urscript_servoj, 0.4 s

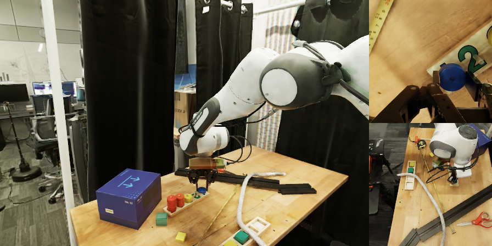R joints 6 44 -19 -96 19 139 22, 671 -127 36, 1 0 -100, 70 72 1, 36. Camera 143 480 537, 70 -67 -24, -70 -71 -2
servoj([0.1055, 0.7732, -0.3325, -1.6784, 0.3274, 2.4216, 0.3926])
rq_move(145)

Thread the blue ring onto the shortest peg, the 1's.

servoj([0.1044, 0.7782, -0.3318, -1.6733, 0.3304, 2.4170, 0.3936])
rq_move(177)
